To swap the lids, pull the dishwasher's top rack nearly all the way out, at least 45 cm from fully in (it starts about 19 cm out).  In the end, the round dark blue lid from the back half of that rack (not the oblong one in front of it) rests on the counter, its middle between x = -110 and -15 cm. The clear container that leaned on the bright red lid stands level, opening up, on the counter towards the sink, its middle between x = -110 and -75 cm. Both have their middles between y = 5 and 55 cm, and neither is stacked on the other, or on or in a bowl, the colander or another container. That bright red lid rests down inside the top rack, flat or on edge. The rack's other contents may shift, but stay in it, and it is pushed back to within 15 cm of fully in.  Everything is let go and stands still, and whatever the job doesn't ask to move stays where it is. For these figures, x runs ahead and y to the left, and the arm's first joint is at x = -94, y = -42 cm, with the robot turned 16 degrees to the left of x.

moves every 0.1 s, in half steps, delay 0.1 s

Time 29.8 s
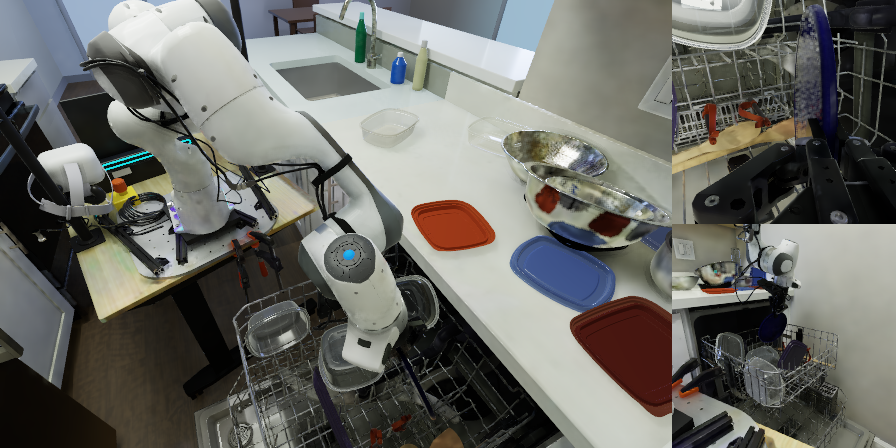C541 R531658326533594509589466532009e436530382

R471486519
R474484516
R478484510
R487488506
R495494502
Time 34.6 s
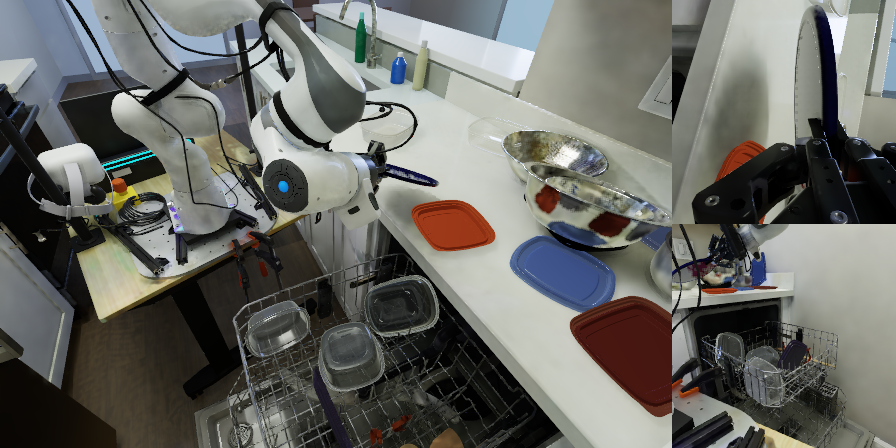C541 R526595403549541577523409534009e416502414

R537534626512484493491
R531554591509490496491
R527568567505496498491
R520574546
R515574535
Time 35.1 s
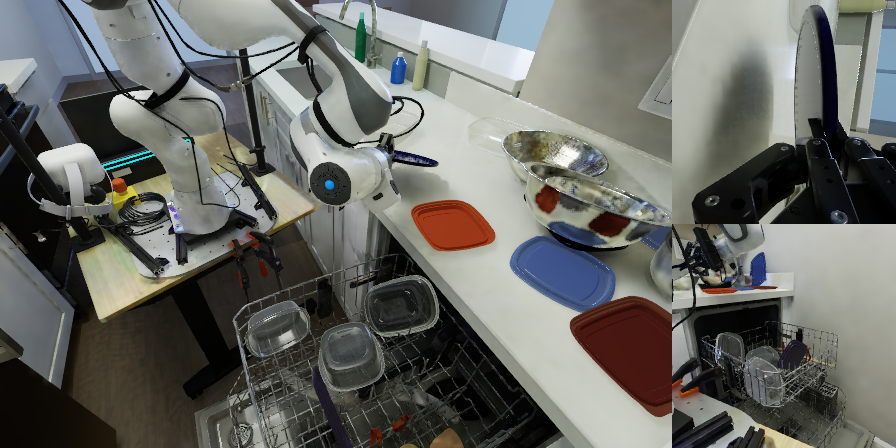C541 R533602425542535583516406532009e420504410

R510560522
R505546511
R500528504501502502540
R497516499500502500540
R497510497498502501540
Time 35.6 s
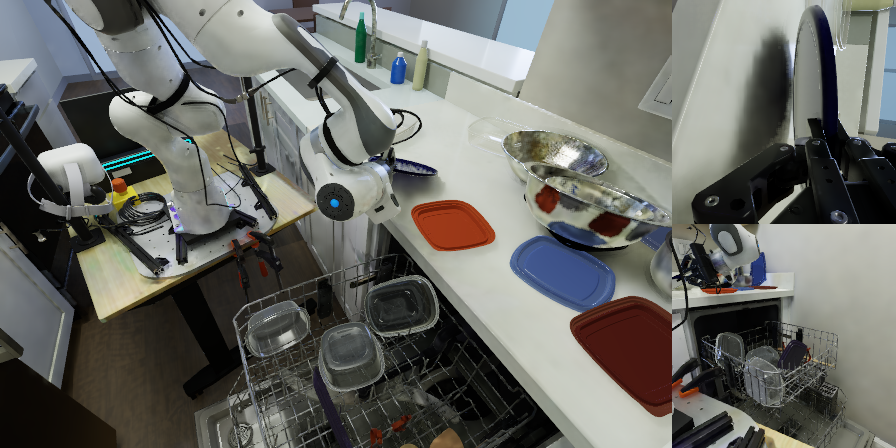C541 R535611429543533584515406529015e423508402

R497506497496502502540
R497506497497502503540
R497506497497500503540
R495504498497500503540
R495504498499500503534
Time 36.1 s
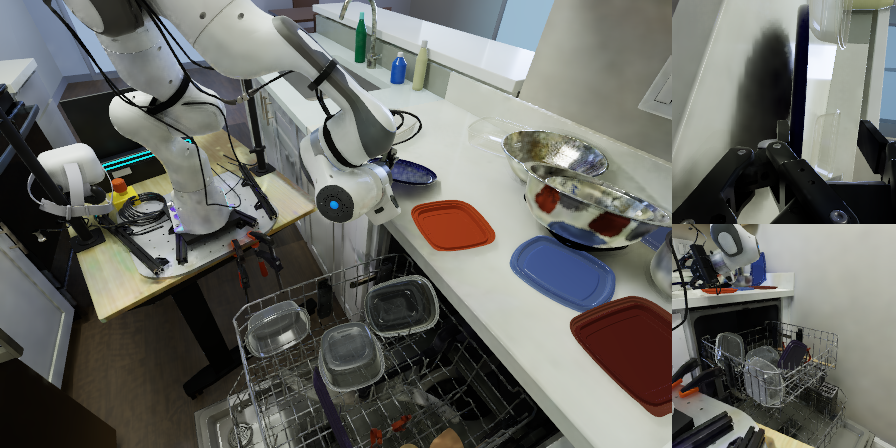C541 R536611429544533584515406529058e423509401

R496504500499500503525
R496502500499500503517
R496502502499500503508
R496500502
R496500502
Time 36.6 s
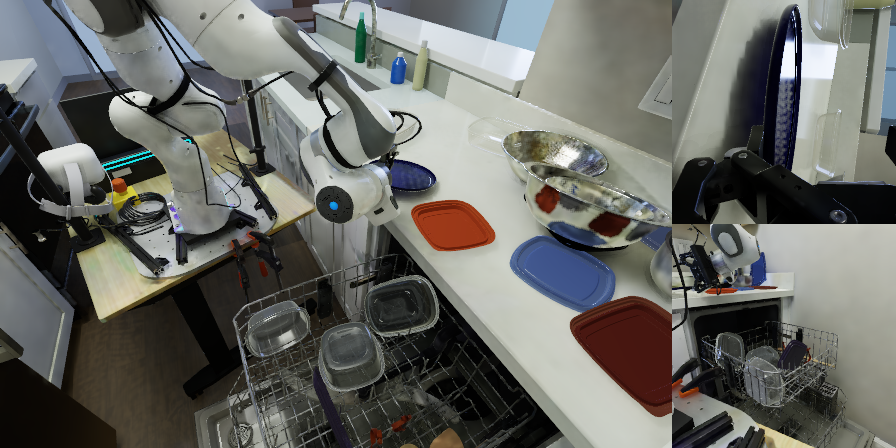C541 R535612428544533584515406529088e423509401

R496500502
hold
hold
hold
hold
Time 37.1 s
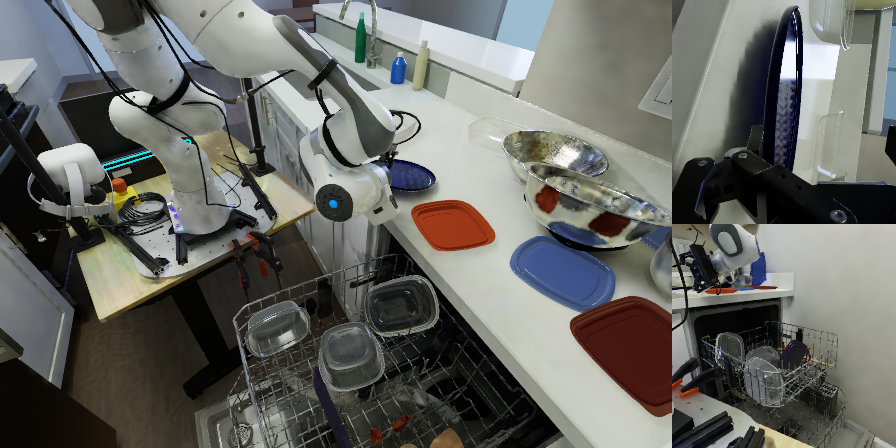C541 R535612429543534583516406530088e423508402

hold
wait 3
R502514505485500506500
R505528511470500515500
R506534515457498521500
R502534519448496527500
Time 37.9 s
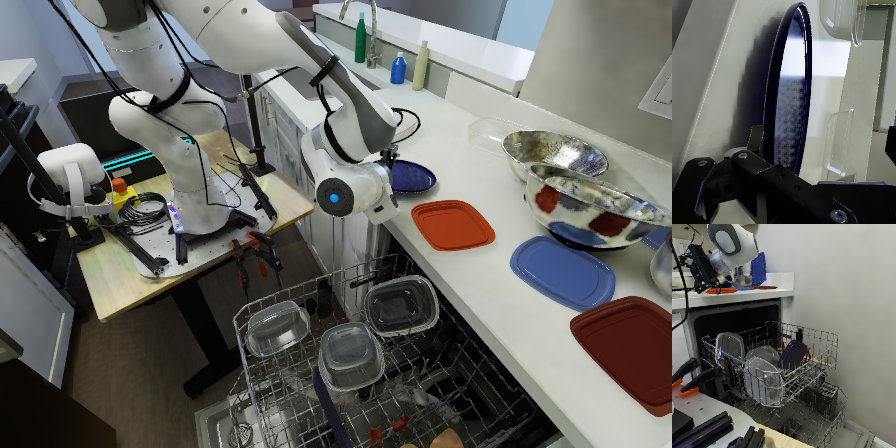C541 R536614429543541581520409535088e424507404

R497526514445496529500
R494522507442498527500
R487520495442498527500
R484520488442498527500
R484514488460498519500
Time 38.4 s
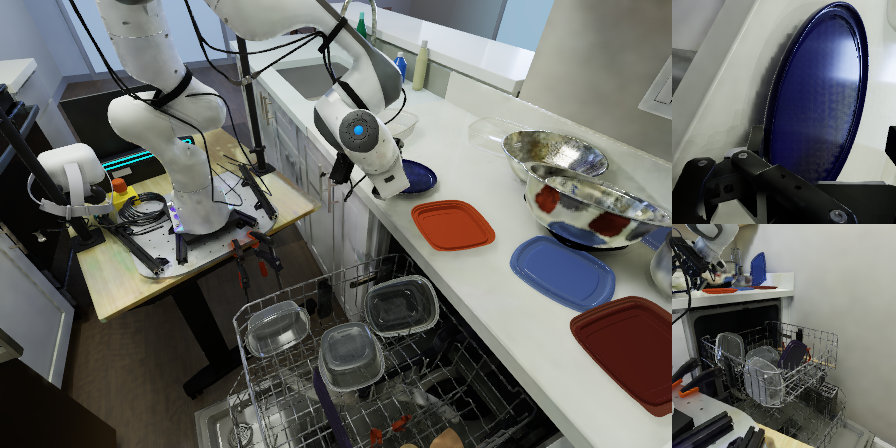C541 R537619431533571563533429563088e425503418

R487510490477498512500
R489510490490498507500
R490514487495498504500
R493514490
R495514493
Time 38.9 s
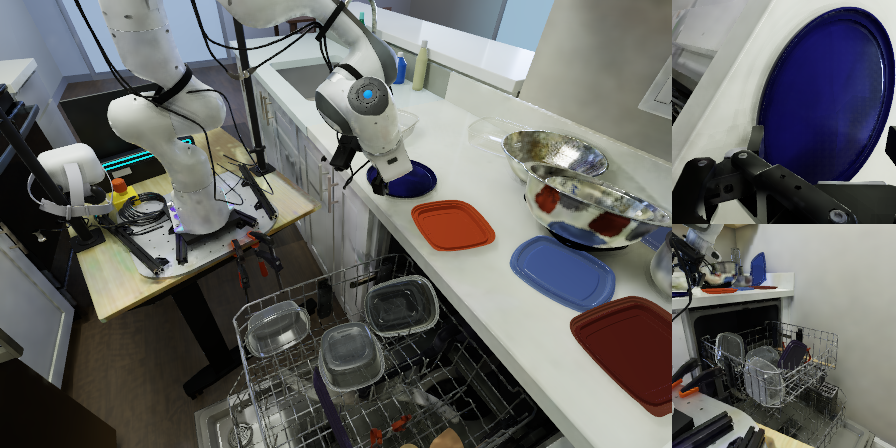C541 R536619430528580553538441571088e423501425

R498510496
R502508499
R503504501
R504502500
R504500500
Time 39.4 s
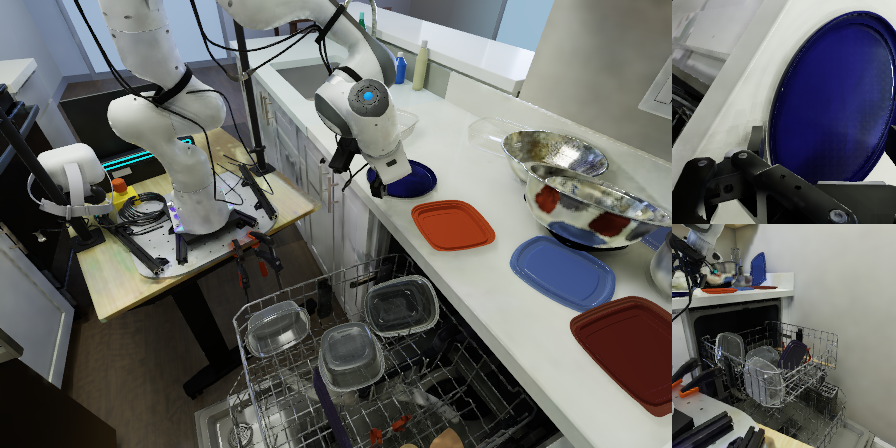C541 R535621429526581552538442572088e424501424

R505498502
R505496502
R505494502
R505494502
R503496503
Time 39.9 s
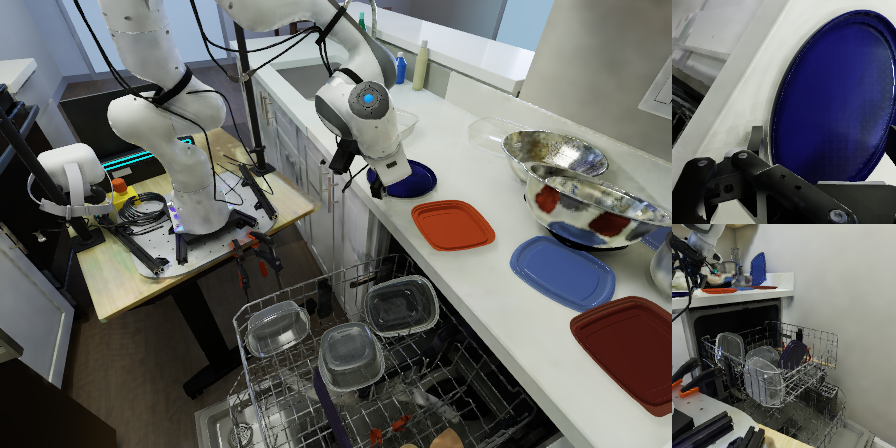C541 R535621429527581552538441572088e424501423

hold
hold
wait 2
R495488478502514499500
R491478458501526497500
R487466429503542497500
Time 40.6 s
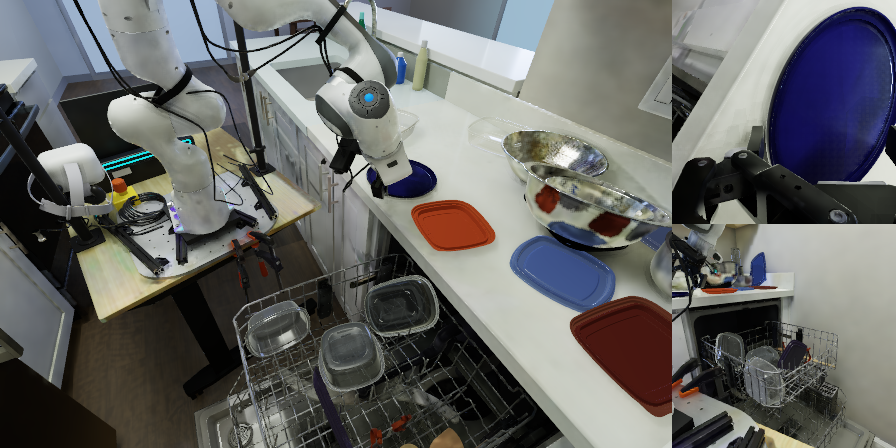C541 R536620428528581552539441571088e423501423

R480460410500554496500
R482468399497560497460
R486476393497564499460
R497490392497566499460
R507502392499566498460
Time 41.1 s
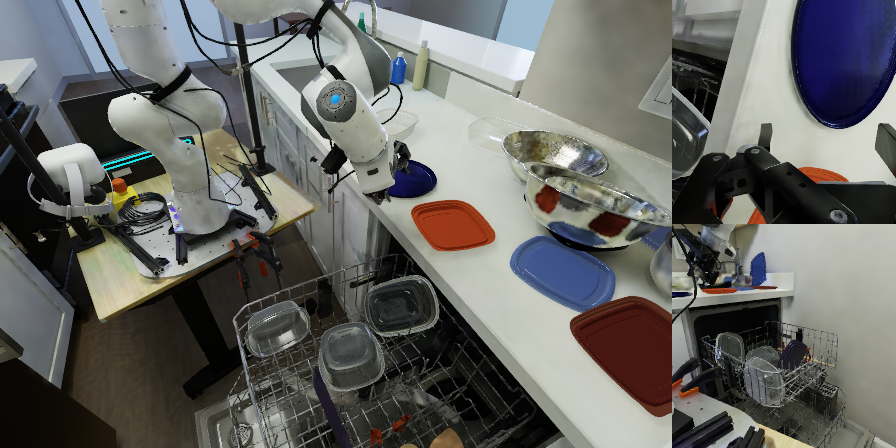C541 R537615411546578542557438554072e420499428

R515512389501566497463
R519516389504564498473
R523520394505562498482
R528522398507560497491
R524514430507542497500
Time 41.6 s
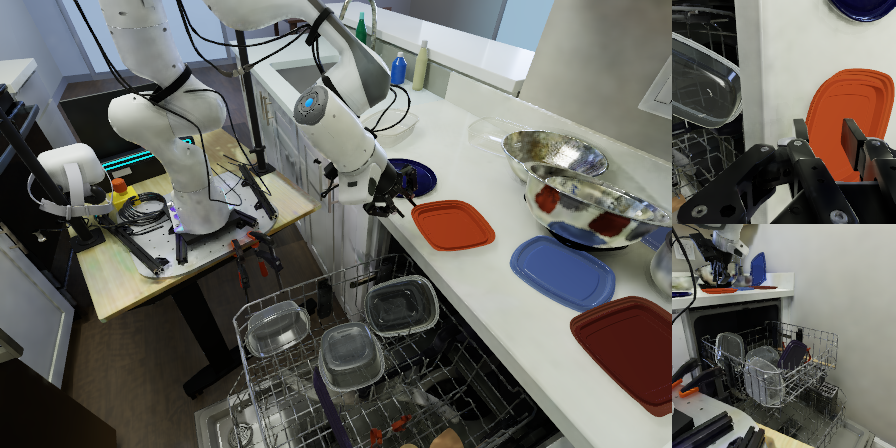C541 R540616390559578520573438529031e421500425

R518510462507526497500
R511506486505512498500
R507502495504508498500
R504498498501506497500
R502498499501506497500
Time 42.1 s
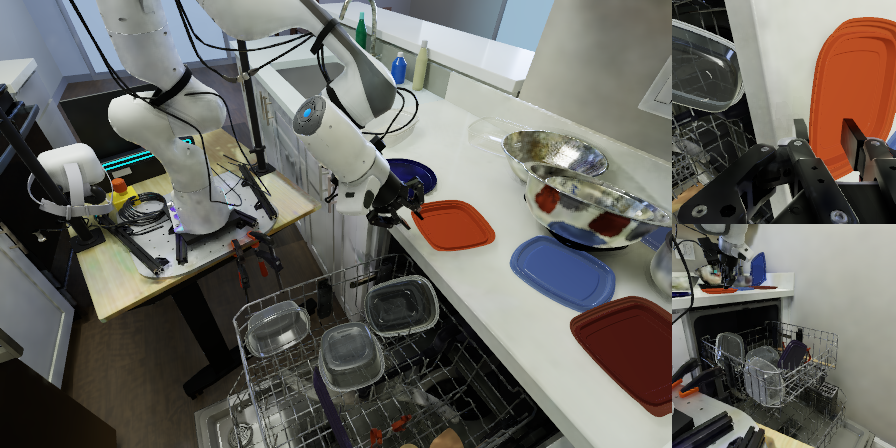C541 R542618384562577515575436518030e423502419

hold
hold
hold
R497498497
hold
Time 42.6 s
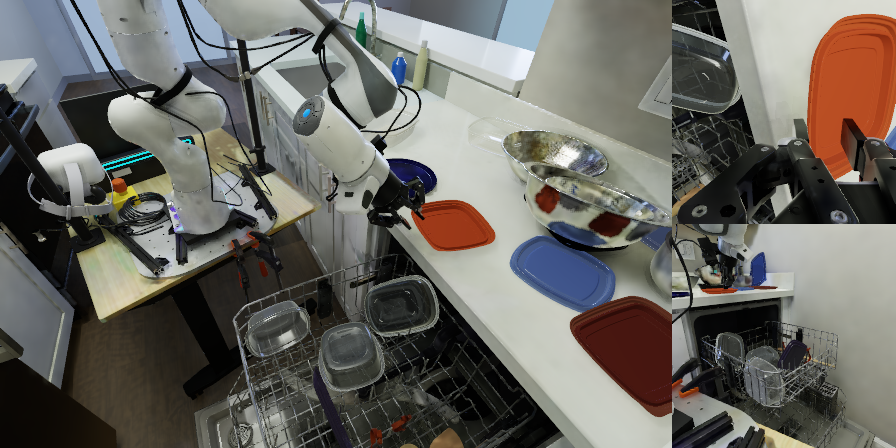C541 R543618384563576514575435515030e423502419

hold
hold
hold
hold
hold
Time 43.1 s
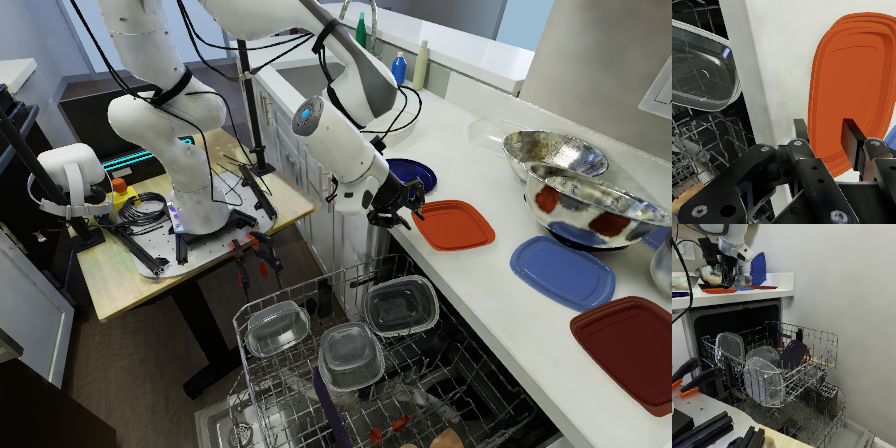C541 R543618383563576514575435516030e423502419

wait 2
R497502503
R497502503
R500508504
R504512505
R505516507
R507520506
R511526504
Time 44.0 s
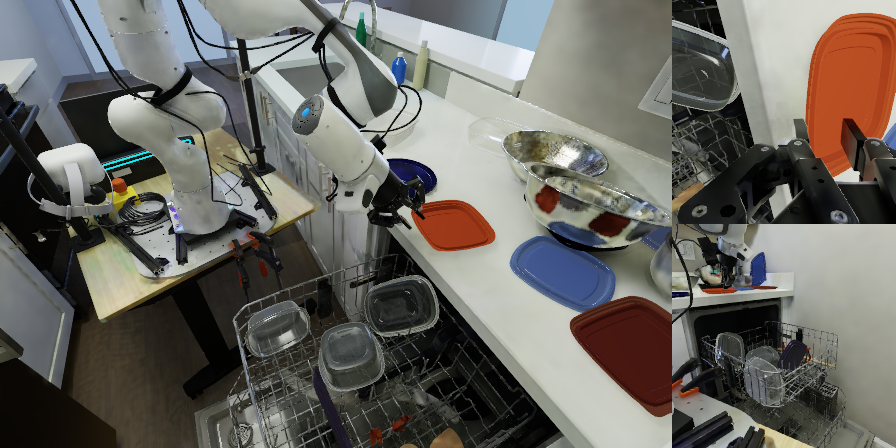C541 R543618384563576514574435516030e423502419

R512526501
R515528500
R517528499
R521524497
R523522499
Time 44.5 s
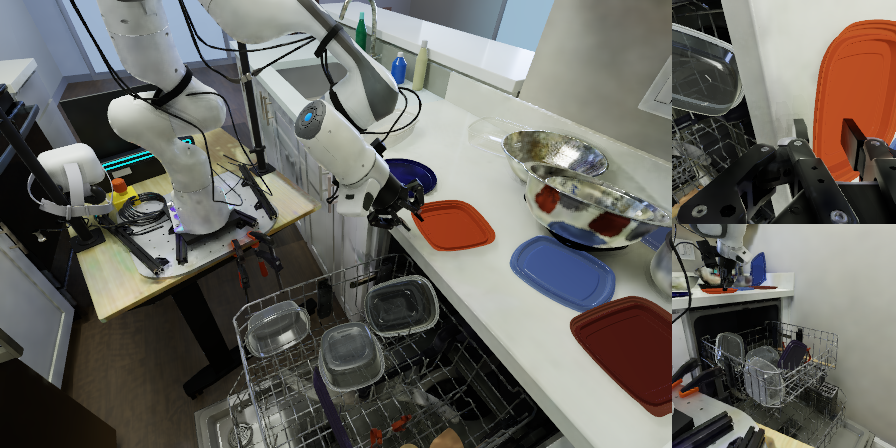C541 R543621385563577514575436516030e424503418

R527522497
R526520495
R524522494
R521522493
R519524494
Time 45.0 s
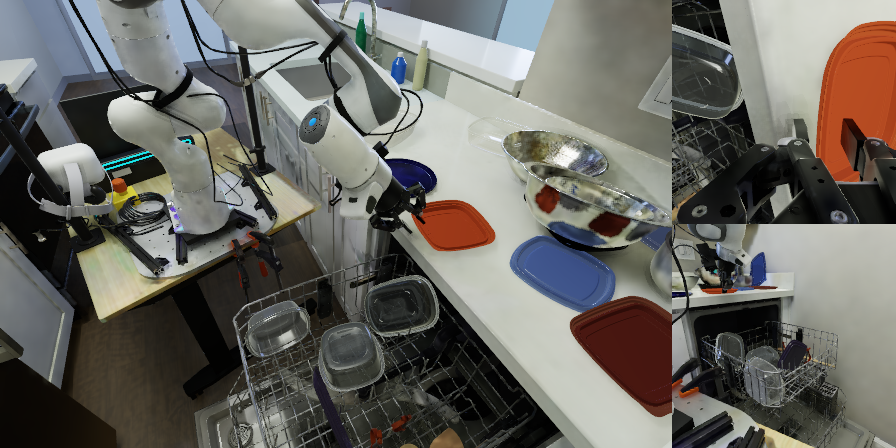C541 R545623386563577514575436516030e426504415

R517524495
R517524495
R517524495
R514528496
R512534497
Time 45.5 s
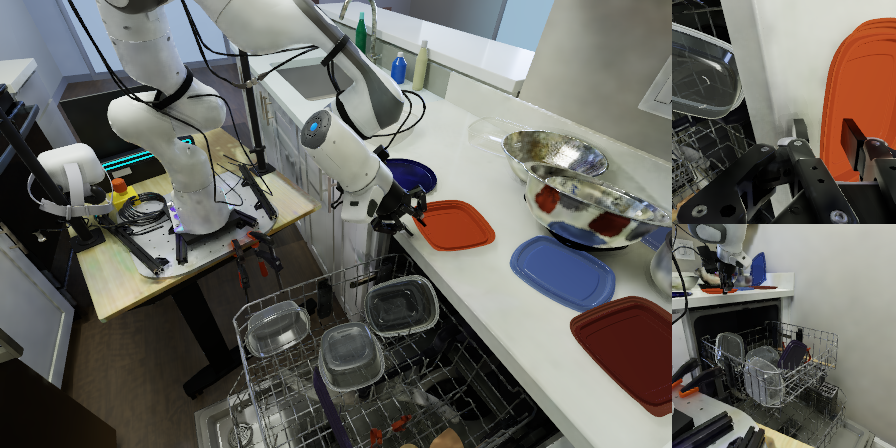C541 R545625385563576514575435516030e427505413

R510538498
R500500500
R500500500500500500500
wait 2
R502504499501500502490
R505506498502502504490
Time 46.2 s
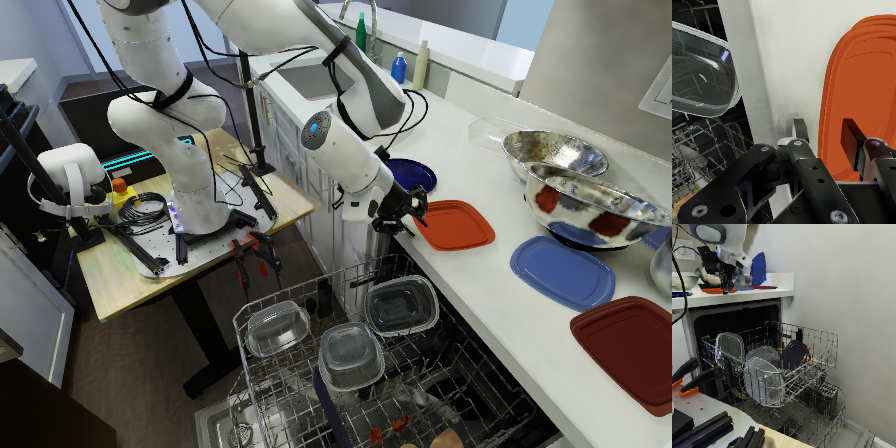C541 R546624385564576513574435516030e427505412

R505506498502502504471
R505506498502502504480
R504506498502502504481
R504506498501502502490
R504506498501502502494
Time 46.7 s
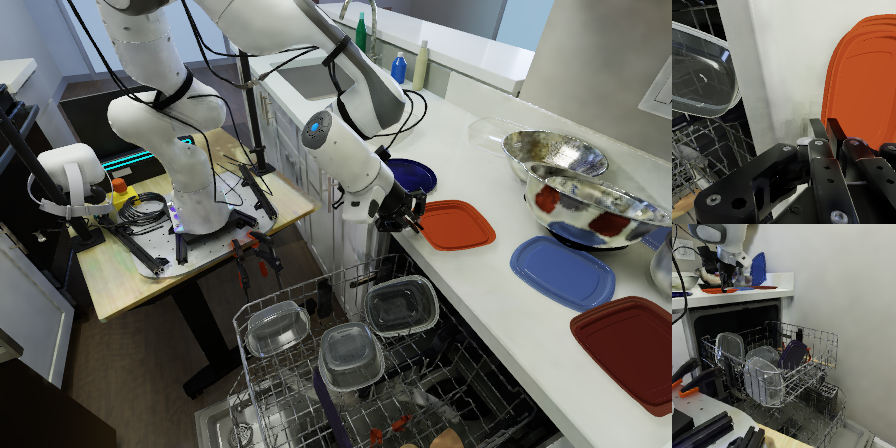C541 R546624385563576513574435516007e427505412

R504506498501502502494
R504506498501502502494
R504508498
R504508498
R504508498
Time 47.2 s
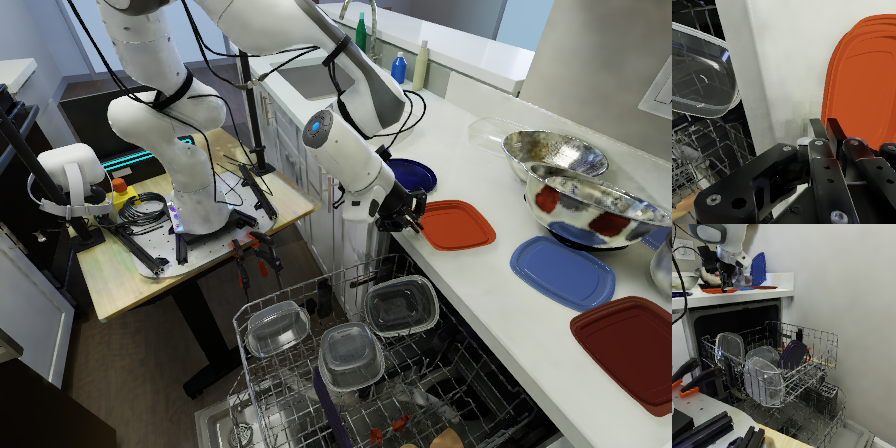C541 R546624385563576513575436516007e427505412

R504506498
R498482495
R494458492
R488428488
R483402486
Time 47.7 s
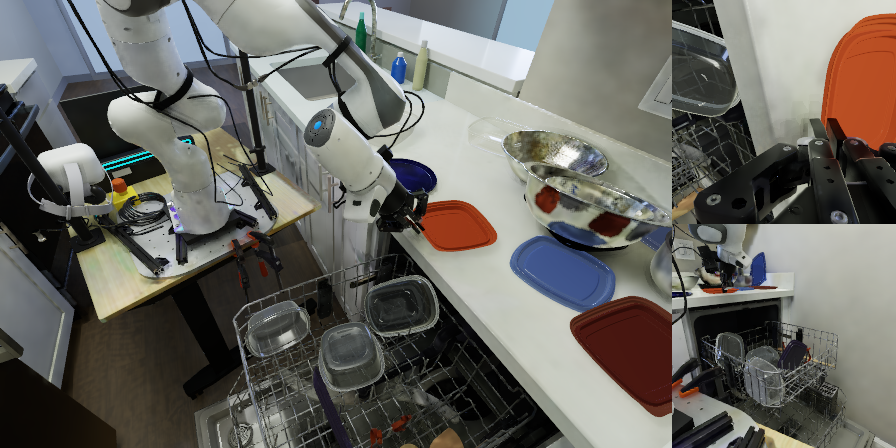C541 R547624384563577513575436515007e427505413

R481412491
R479434496
R477462503
R476484506
R476492506
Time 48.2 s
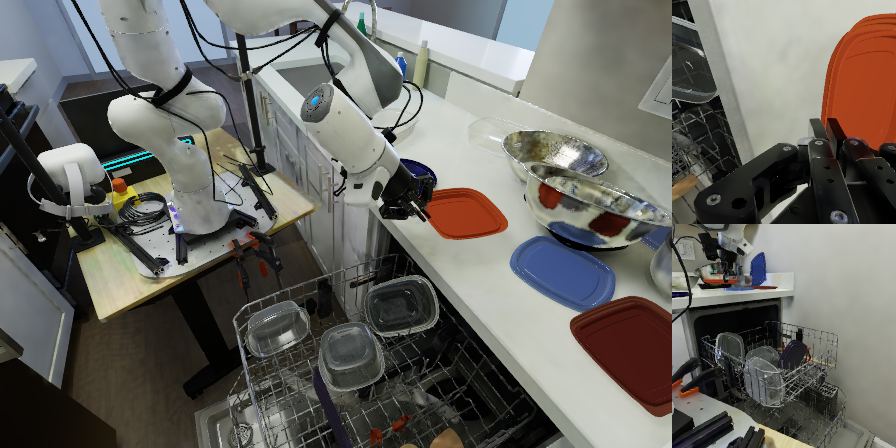C541 R547613382564576512575435515007e423502420

R482492504
R487492501
R495492502
R499494503
hold
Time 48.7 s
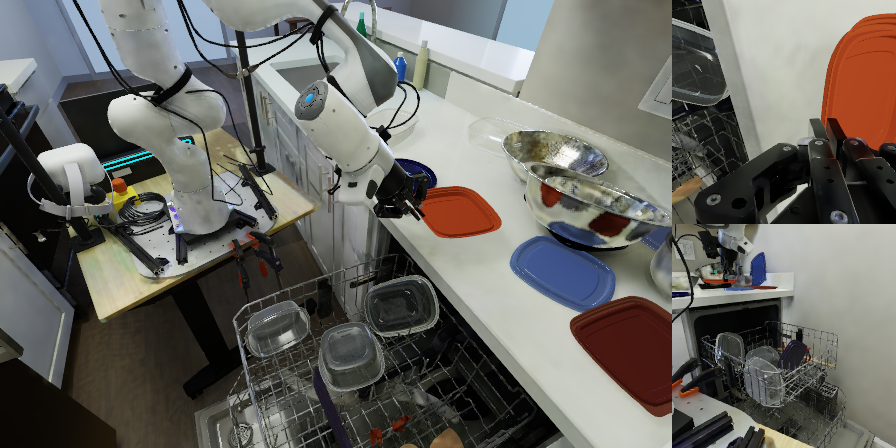C541 R544612382563577513575436515007e422501423

R504500500
R504502500
R504502500
R504502500
R487500480500498500494
R471498458
R439492420500494500494
R413486390498490501494
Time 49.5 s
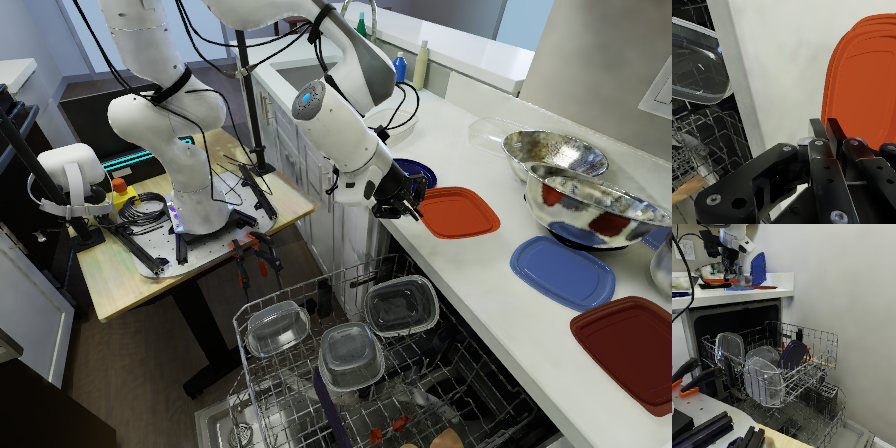C541 R542612380563577514575436515007e421500423

R392482368496486502494
R384478361496486500494
R387482362496484500494
R396486362495482498494
R411514362497482497494
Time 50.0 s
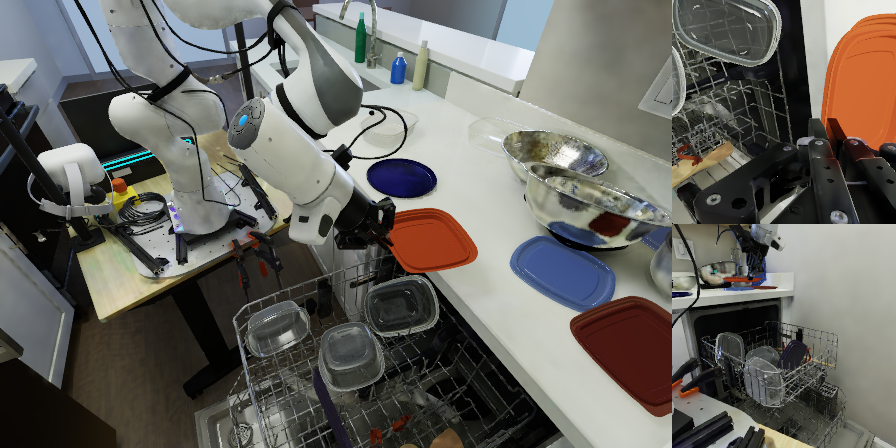C541 R521610356560578517576438518007e416500420

R426542360497480497494
R452588366498480496494
R474622370500480496494
R496652382500480496494
R512670388500482496494
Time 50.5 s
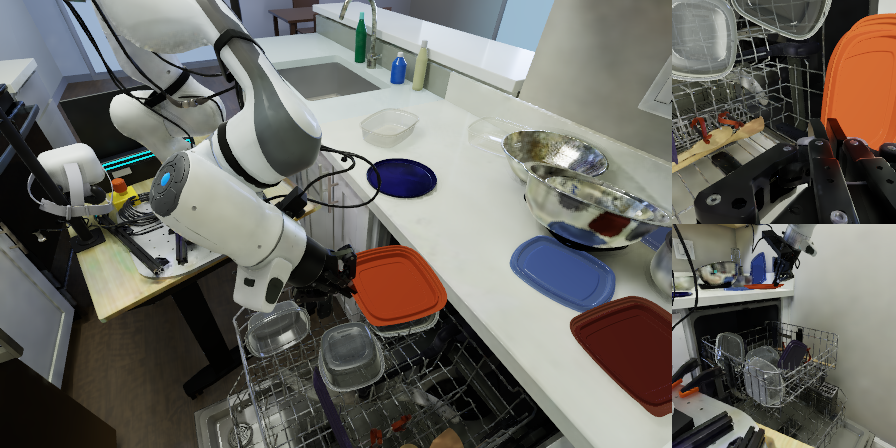C541 R504619334556580520576440525007e414505406

R533678400499482494494
R549684409497484493494
R575680432495488493494
R594674450493492494494
R611664475494494496494
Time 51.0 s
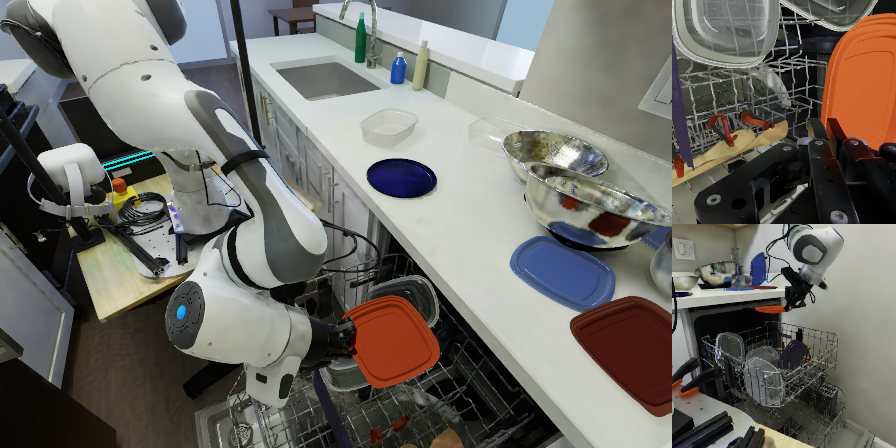C541 R506647321555579527574439529007e418523381

R620654491494496496494
R624648498492496497494
R623646501493498499494
R605642500493500499494
R588638496
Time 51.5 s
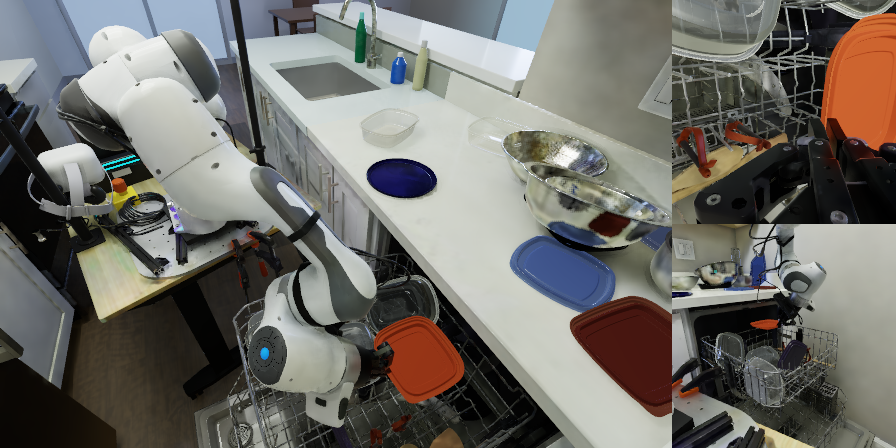C541 R526671324555578528572438532007e429543370

R563630490
R544626485
R529616481
R521610482
R515592485
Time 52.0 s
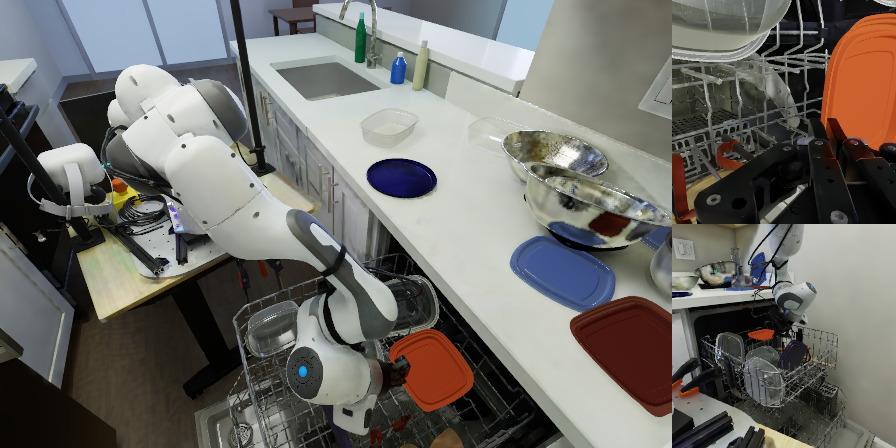C541 R535689326556578528572438532007e437559367

R513576485
R510556489494500501494
R509542490494500501494
R507534490494500501529
R504530494494498501529
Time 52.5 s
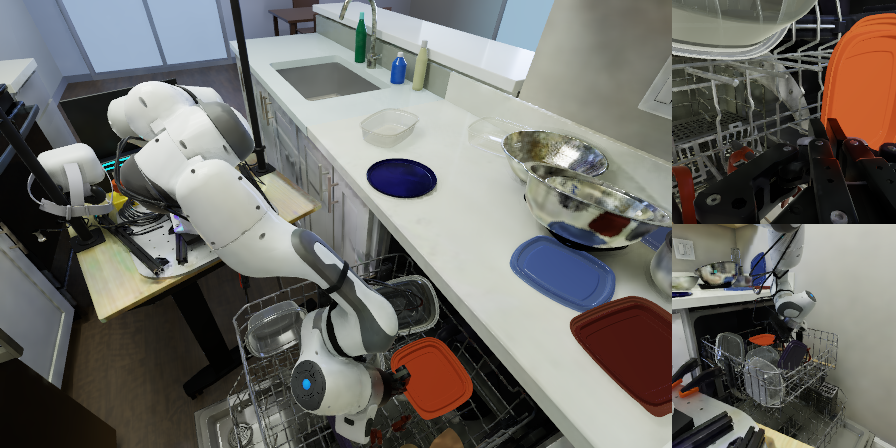C541 R536696325556578528572437530007e438567367

R502530495494498501528
R501532497495498502519
R501530497495498502510
R501524497
R503514497
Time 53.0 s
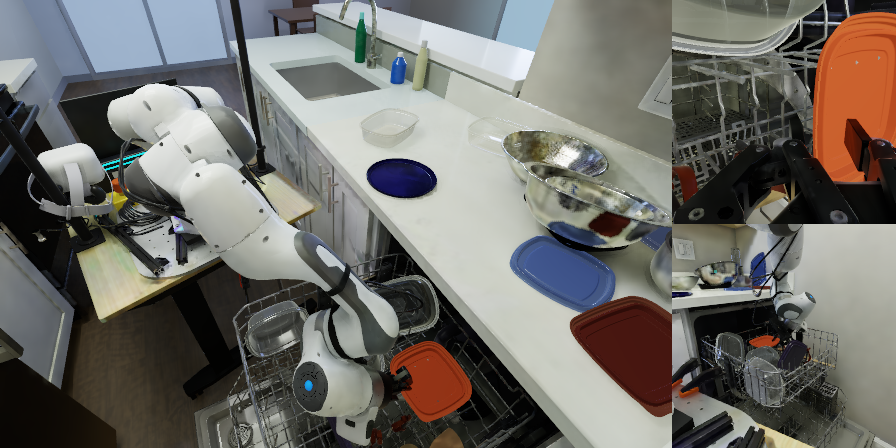C541 R537699324556579527572438532036e439569367

R501504497
R498496496
R497494497
R497494499
R497494503
